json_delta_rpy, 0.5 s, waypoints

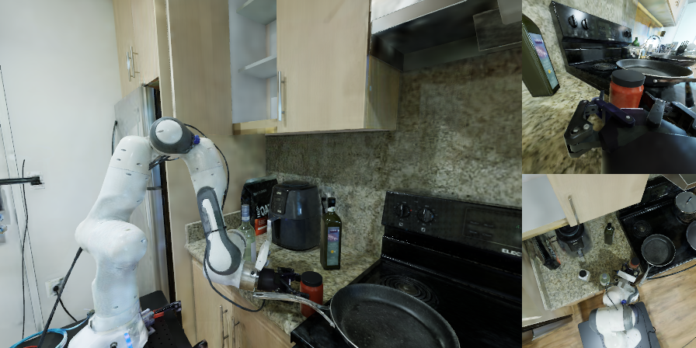R 491 -297 78, 70 -70 -15, -71 -70 0, 88. Camera -39 -740 550, 61 78 -14, 79 -62 -2

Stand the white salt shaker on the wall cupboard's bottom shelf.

{"arm": {"position": {"x": 1.6, "y": -0.2, "z": 2.2}, "rotation": {"roll": 0.2, "pitch": 0.0, "yaw": 0.2}}}
